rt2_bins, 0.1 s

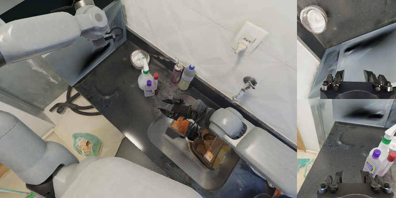R 383 11 221, 17 74 -65, 98 -16 6, 42. L 558 399 333, 44 38 -81, -70 71 -4, 48. Camera 123 -26 935, 34 14 -93, 37 -93 0

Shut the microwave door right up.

0 128 128 128 128 128 128 136 128 128 128 128 128 128 114
